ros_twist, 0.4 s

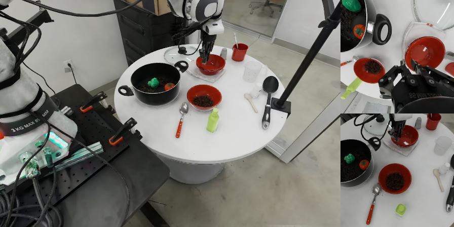R 735 -29 118, 0 0 -100, 98 18 0, 28. Camera 54 -466 614, 45 48 -75, 70 -72 -4

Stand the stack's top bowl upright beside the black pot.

twist: {linear: {x: -0.007, y: 0.006, z: -0.068}, angular: {x: 0.00, y: 0.00, z: 0.00}}
gripper: {position: 0.028}
